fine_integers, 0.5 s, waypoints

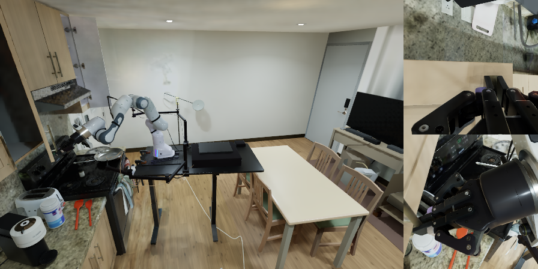R 528 635 611, 58 69 -42, -76 64 0, 11. Camera -328 1776 1212, -6 -91 -40, -100 6 0
52828,63459,61098,-8608,18568,5549,1143

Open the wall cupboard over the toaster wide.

46784,56330,61255,-8988,19119,5333,35
